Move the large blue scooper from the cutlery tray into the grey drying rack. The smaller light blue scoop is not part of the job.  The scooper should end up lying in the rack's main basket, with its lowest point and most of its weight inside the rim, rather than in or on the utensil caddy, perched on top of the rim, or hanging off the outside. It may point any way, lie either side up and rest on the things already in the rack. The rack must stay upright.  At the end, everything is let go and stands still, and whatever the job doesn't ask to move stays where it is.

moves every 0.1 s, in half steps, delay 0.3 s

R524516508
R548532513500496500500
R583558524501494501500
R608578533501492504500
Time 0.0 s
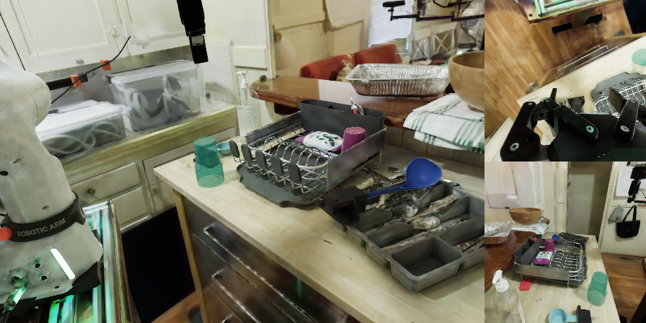C524 R480518386504600496484504599085e359452374

R629592538503488506500
R643596541503486506500
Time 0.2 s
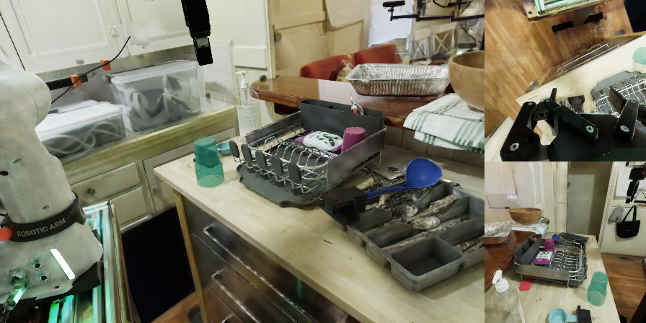C524 R484520387505600496484505599085e362450375

R651594542504484507500
R657592542504484507500
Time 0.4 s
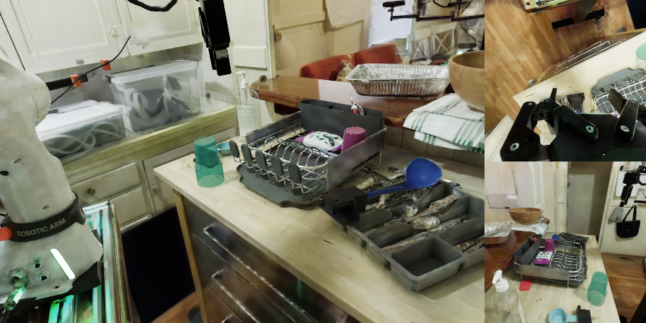C524 R492527390505600496481505598085e370447376

R659590541505484506500
R660590542504484504500
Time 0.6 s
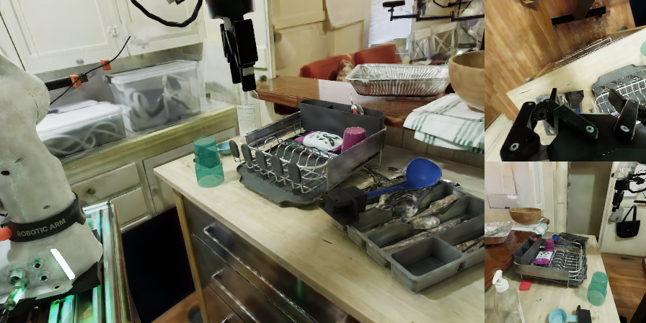C524 R501535393504600496478504597085e382445378

R660592542504484504500
R660594542504484504500
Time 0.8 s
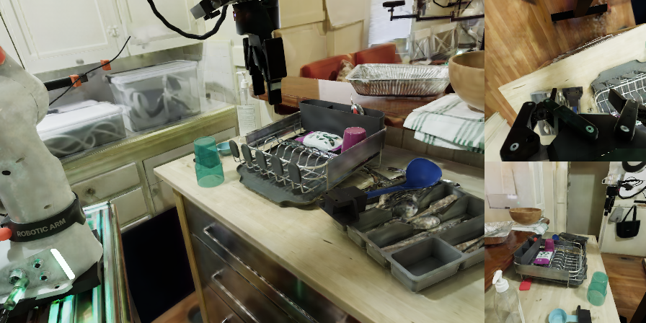C524 R511542396503600497474503597085e395444381

R656596540504486504500
R653600538503486503500
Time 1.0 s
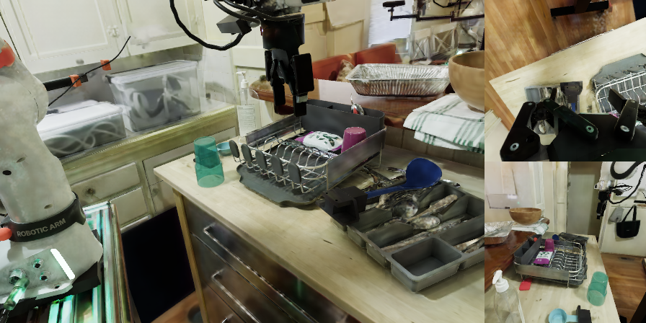C524 R521549399502600498471502596085e407444384

R636594534501490501500
R621588532501492501500
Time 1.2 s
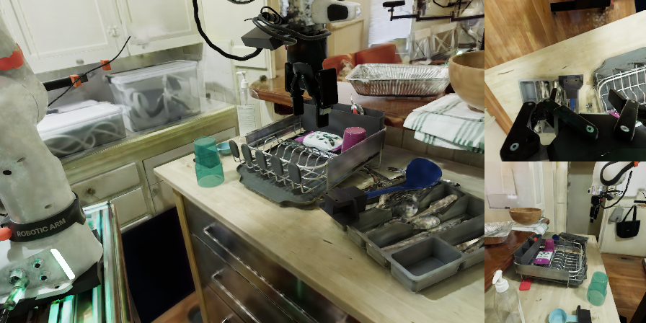C524 R531556402501600499467501595085e419447388

R594570527
R573552522
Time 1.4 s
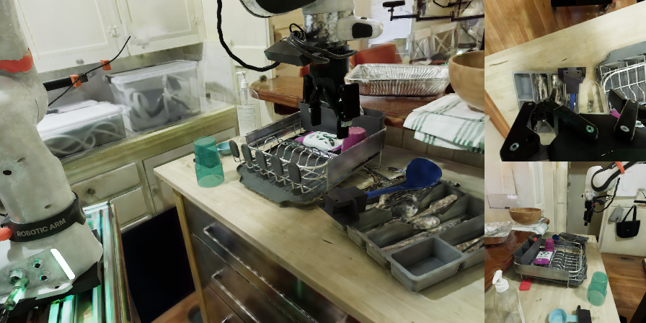C524 R540564404500600499465501594085e430452391

R550528516
R534508510
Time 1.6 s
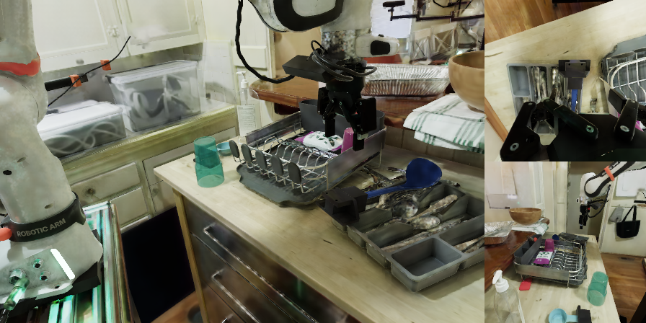C524 R546571405499600499464501593085e438456393

R524494508
R517488506
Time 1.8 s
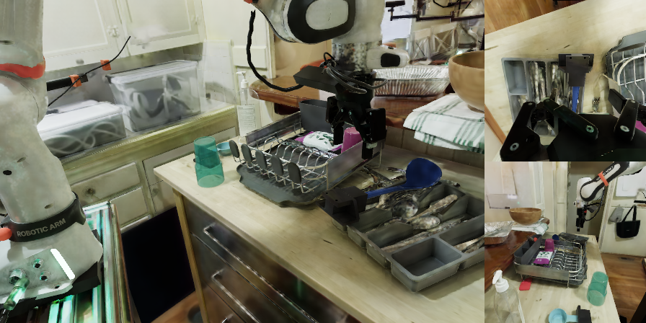C524 R550575406498600498464501593085e442459394

R513488505
R508494503
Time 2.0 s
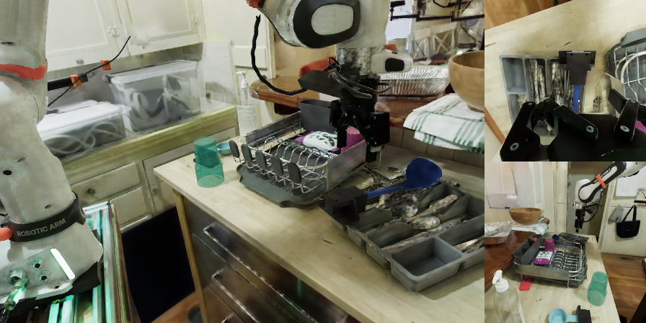C524 R551576407499600498463501593085e443460395

hold
hold
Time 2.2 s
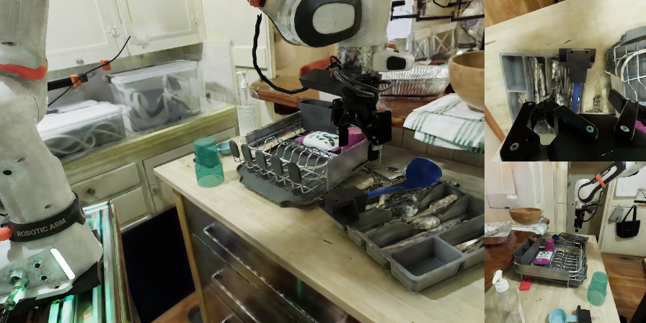C524 R552575407500600499463501593085e444460395

hold
hold
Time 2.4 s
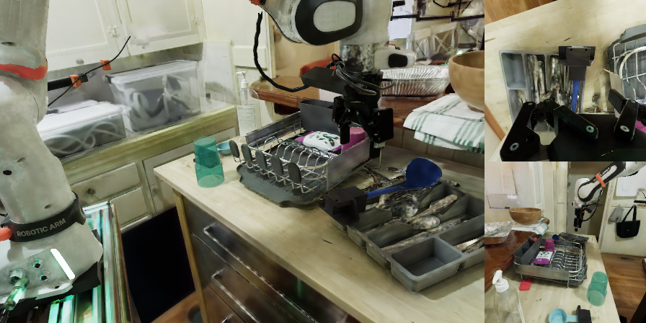C524 R553574408500600500463500593085e444460395

hold
hold
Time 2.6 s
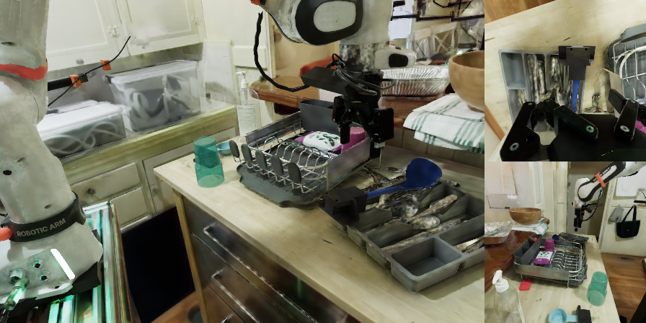C524 R553575407500600500463500593085e444460395

hold
hold
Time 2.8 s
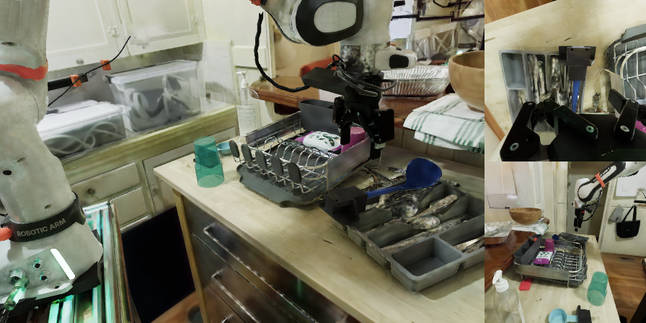C524 R553575407500600500463500593085e444461395

R501524504500500500494
R504550504500500500494
R507580504500498500495
R513602505
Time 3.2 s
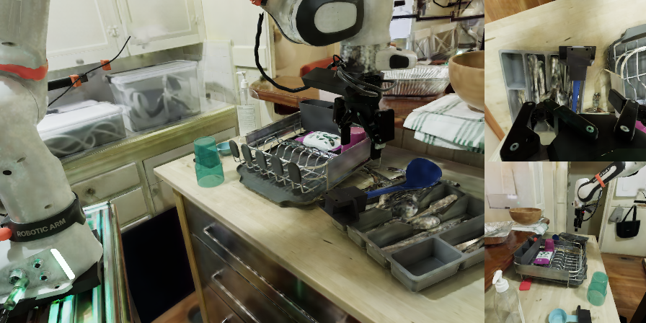C524 R553575407500600500463500593083e444461395

R513608502
R511604500
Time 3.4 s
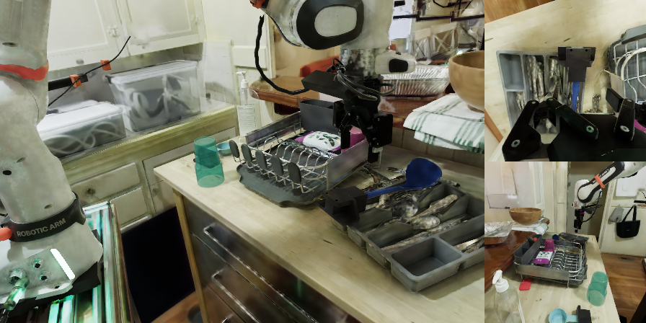C524 R552579408499600500462500593079e446462395

R508588500
R506572500
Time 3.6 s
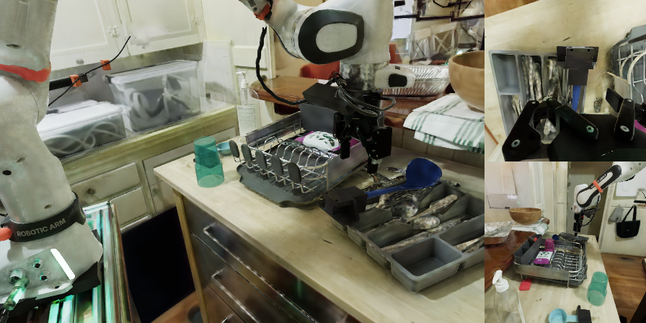C524 R553587408498600500462499593079e449465396

R504550502
R503534500
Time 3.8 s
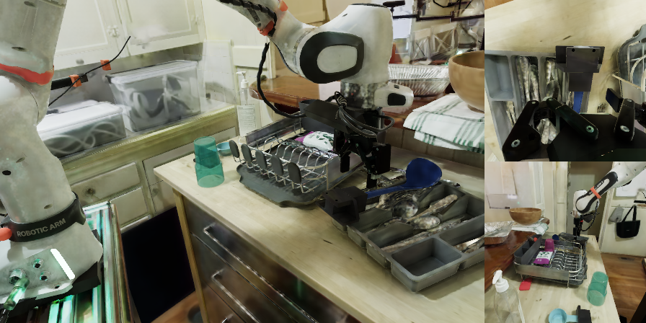C524 R553595408498600500462499592079e452468397

R500520500502500496491
R500510500502500496491
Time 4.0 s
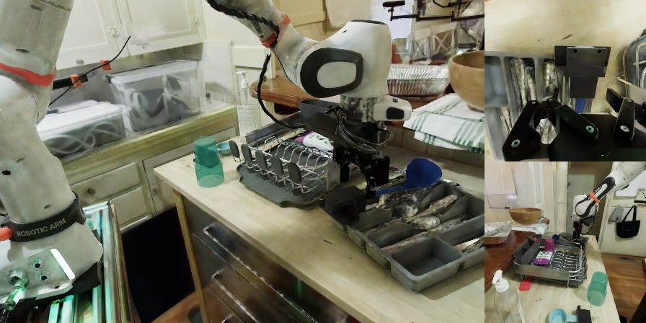C524 R553600408498600500462500593079e454471397

R500504500502500496483
R500502500500498494490
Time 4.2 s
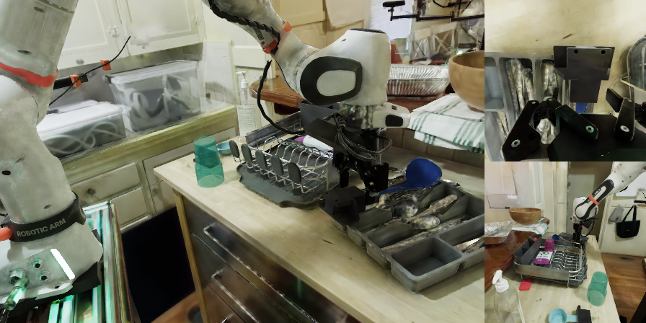C524 R553602408498600500462499593076e455472397

R500500500500498494492
hold
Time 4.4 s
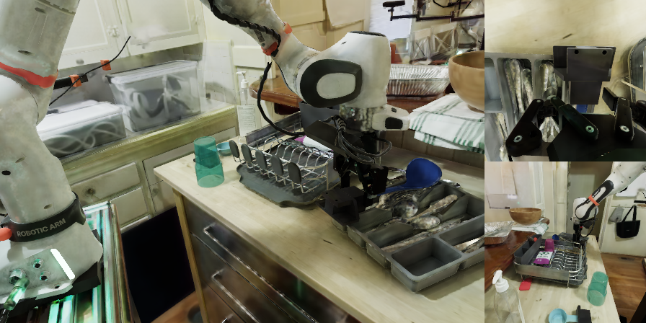C524 R553603408498600500462499593067e455472397

R496502498
R493502498
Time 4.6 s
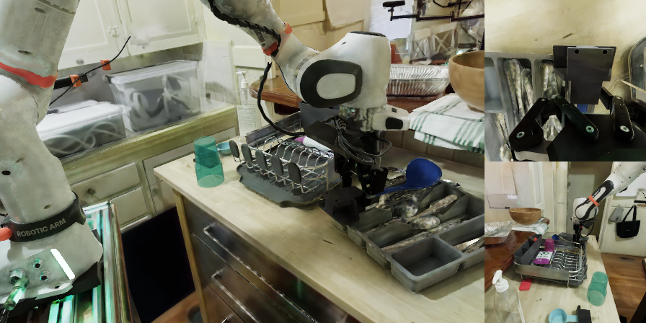C524 R553603408498600500462499592059e455472397

R493498498
R494496500
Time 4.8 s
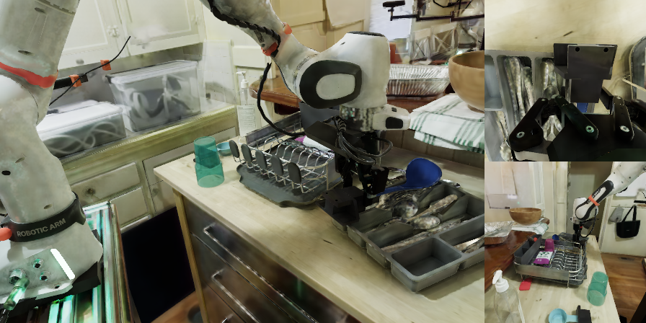C524 R553603408499600500462500592059e455472397

R496494498
R497492500
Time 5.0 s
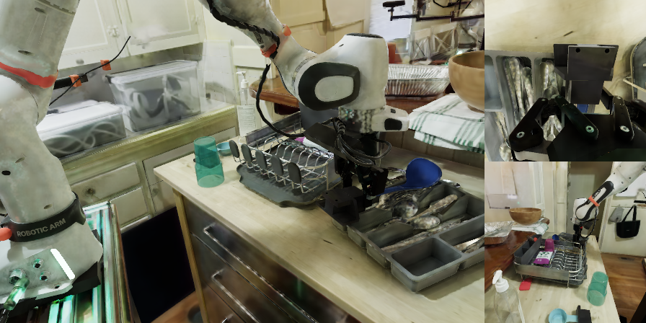C524 R553604408500600500462500592059e455472397

R497492500500500500460
R497492500499500501460
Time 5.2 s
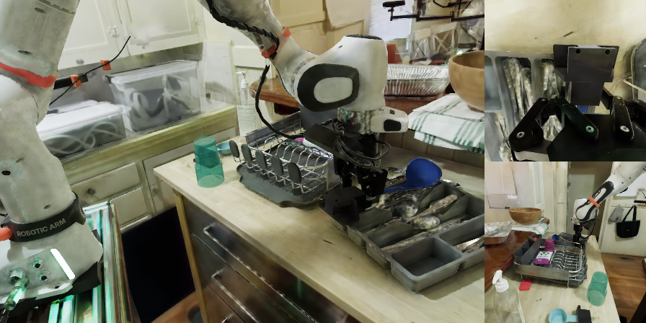C524 R553604408500600500462500592059e455472397

R497496500499500501460
R496498498499500501460
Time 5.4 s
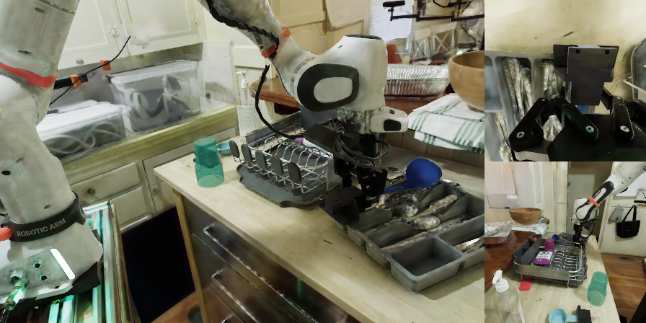C524 R553604408500600500461500592057e455472397

R496500498499500501460
R499498499499500501460
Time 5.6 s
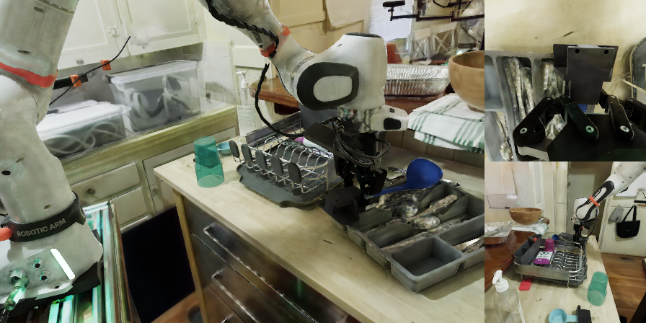C524 R553603408500600500461500592046e455471397

R499498499499500501460
hold
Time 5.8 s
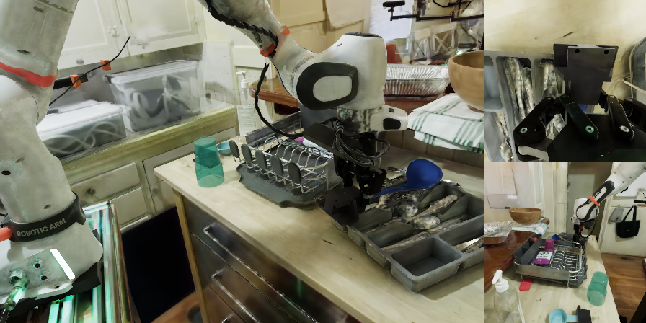C524 R553603408500600500461500592046e455471397

hold
hold
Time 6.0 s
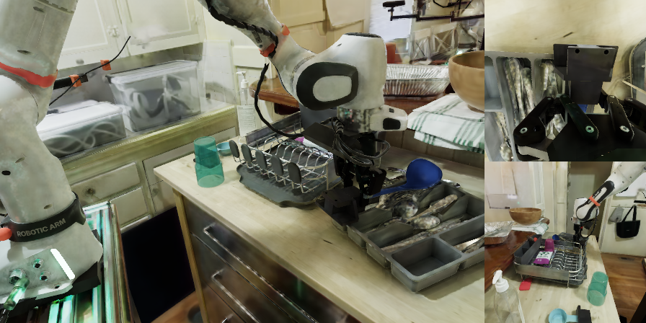C524 R553603408500600500461500592046e455471397

hold
hold
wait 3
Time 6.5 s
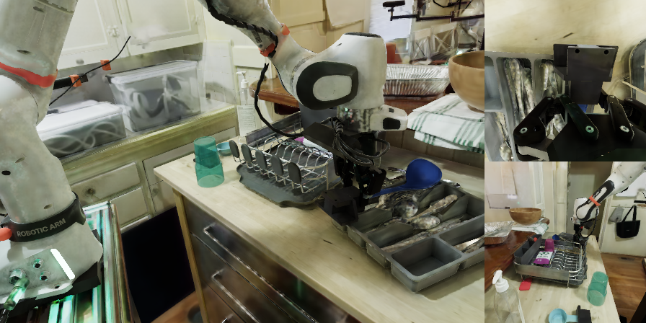C524 R552603408500600500461500592046e455471397

hold
R503476500
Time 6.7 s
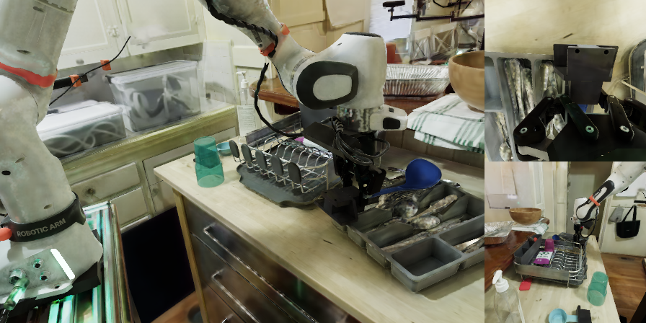C524 R552603408500600500461500592046e455471397

R503452500
R504414502501494499490
R503382503503486494490
R498366518507470490490
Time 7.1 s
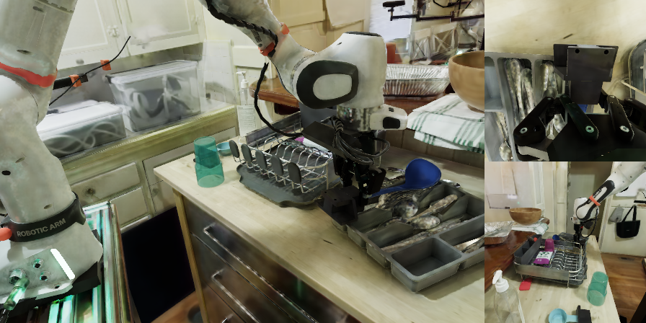C524 R552602408499600500461500592046e454470397

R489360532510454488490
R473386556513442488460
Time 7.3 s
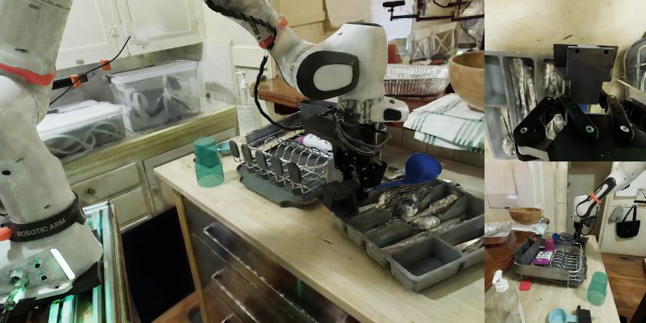C524 R553595408500600500459500591046e451467396

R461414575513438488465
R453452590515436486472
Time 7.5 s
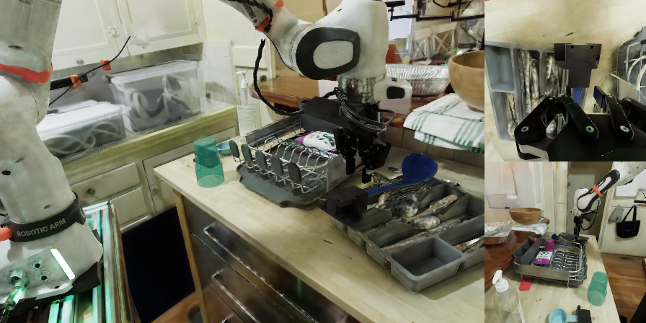C524 R554583410503600501451500587035e446463395

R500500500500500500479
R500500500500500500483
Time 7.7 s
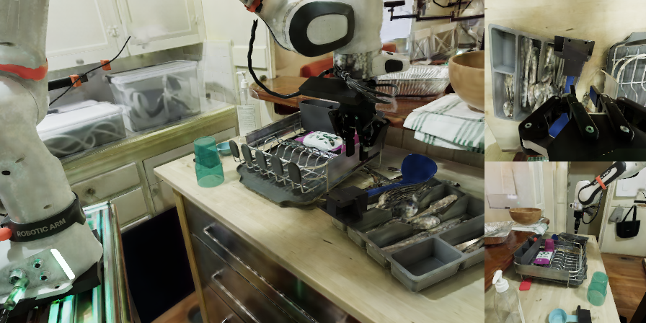C524 R552574415506600504438500579022e441459394

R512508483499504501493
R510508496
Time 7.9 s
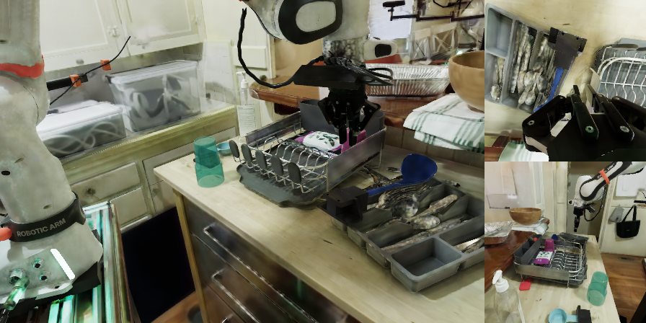C524 R549571421506600506431500572008e439457394

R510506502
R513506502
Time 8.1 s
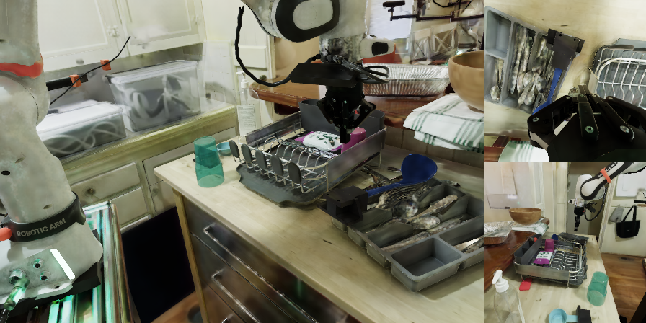C524 R549571418506600505433500574000e438456394

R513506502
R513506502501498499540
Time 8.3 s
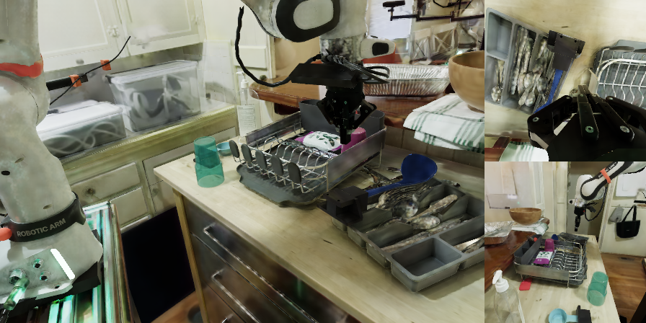C524 R549571418506600505433500574000e438456394

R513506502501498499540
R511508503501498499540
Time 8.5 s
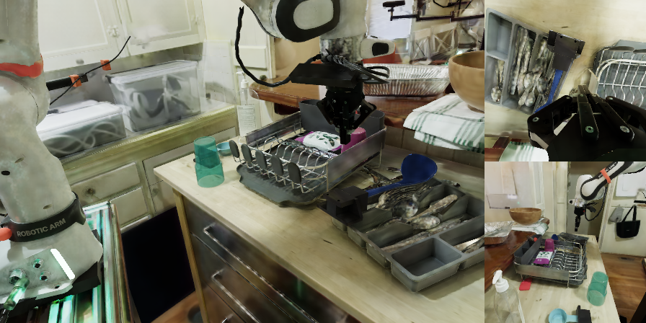C524 R549571418506600505433500574000e438456394

R510508502501498499540
R508508500501500499540
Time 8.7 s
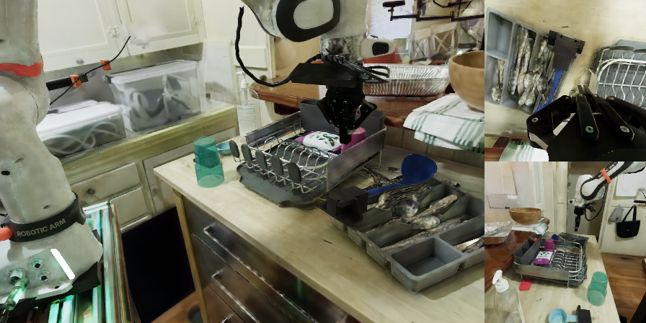C524 R549571418506600505432500574012e438456394

R508506500501500499540
R506502500501500499540
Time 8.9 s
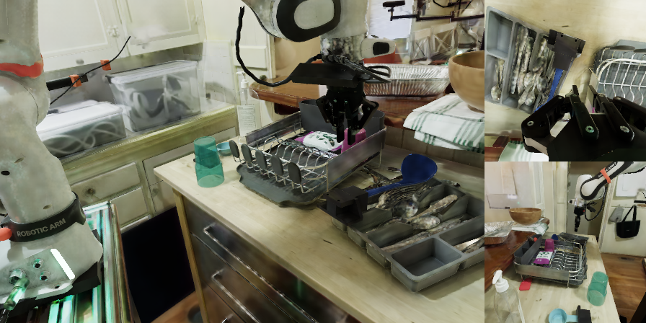C524 R549571418506600505432500573029e438457394

R504500502501500499533
R503498503501500499524
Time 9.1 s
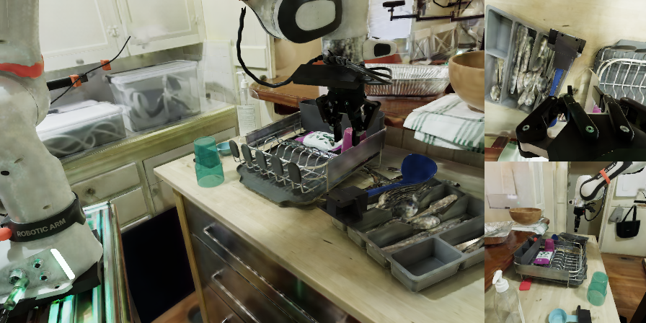C524 R550572418506600505432500573046e439457393

R500498503501502499516
R500498503501502499507
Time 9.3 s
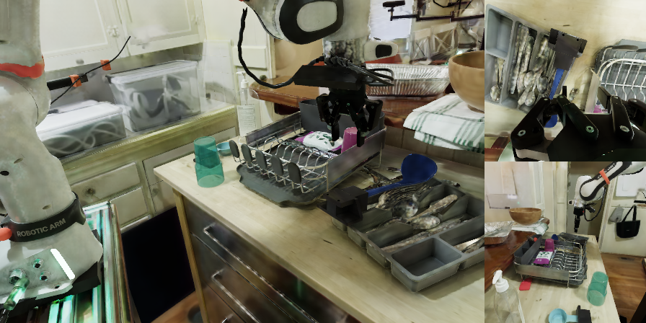C524 R550572418506600505432500573062e439457393

hold
hold
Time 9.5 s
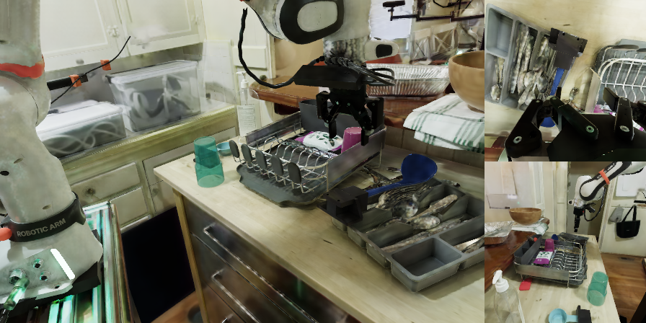C524 R551572418506600505432500573079e439457393

R496500501
R496500501
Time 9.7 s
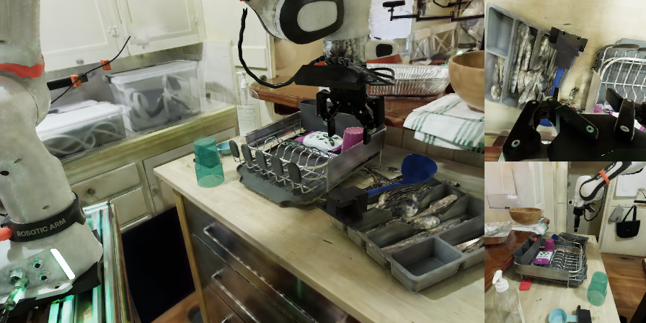C524 R551572418506600506432500573078e439457393

R496500501
R496500501
R496500501
R505526482497512503500
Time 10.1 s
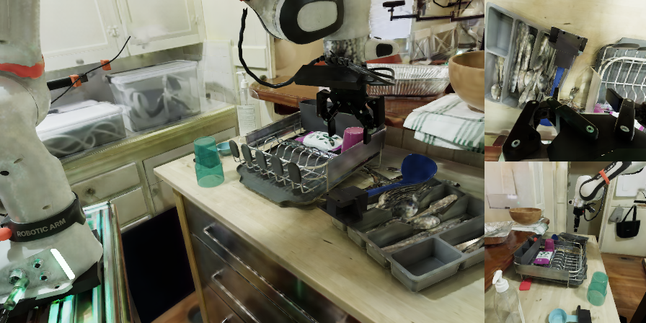C524 R551572418506600506432500573078e439457393

R514550465494524505500
R524578447488538508500
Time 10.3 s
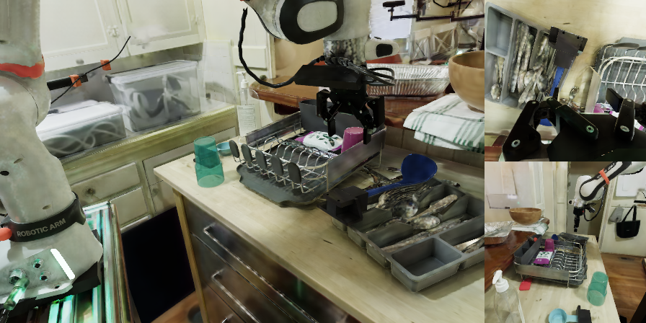C524 R551572419506600506432500573078e440457393

R533596439485546511500
R537612449486536508500
